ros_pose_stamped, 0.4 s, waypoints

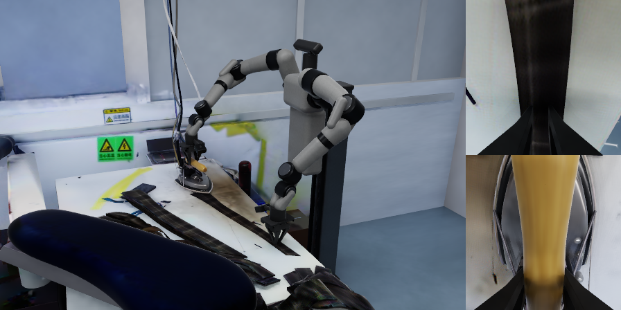R 432 -216 107, -3 0 -100, 99 17 -3, 32. L 301 394 13, 0 0 -100, -98 -22 0, 13. Camera 918 1636 837, -32 -88 -34, -94 34 0
right_pose: {position: {x: 0.4320, y: -0.2164, z: 0.1068}, orientation: {x: -0.644, y: -0.765, z: 0.008, w: 0.011}}
right_gripper: {position: 0.0316}
left_pose: {position: {x: 0.3008, y: 0.3940, z: 0.0132}, orientation: {x: 0.780, y: -0.626, z: 0.002, w: 0.001}}
left_gripper: {position: 0.0134}

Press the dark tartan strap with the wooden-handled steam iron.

right_pose: {position: {x: 0.4338, y: -0.2721, z: 0.1274}, orientation: {x: -0.649, y: -0.761, z: 0.001, w: -0.002}}
right_gripper: {position: 0.0000}
left_pose: {position: {x: 0.2973, y: 0.3942, z: 0.0185}, orientation: {x: 0.777, y: -0.629, z: -0.001, w: 0.001}}
left_gripper: {position: 0.0137}
